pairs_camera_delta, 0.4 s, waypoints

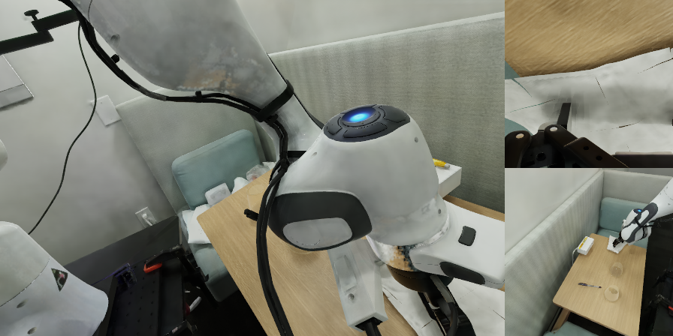R 277 213 368, 51 75 42, 4 -51 86, 88. Camera 447, -34 -81 -47

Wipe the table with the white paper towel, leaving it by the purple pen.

position x=-14 y=-28 z=+72 rotation rx=-1.1 ry=-4.5 rz=-1.0
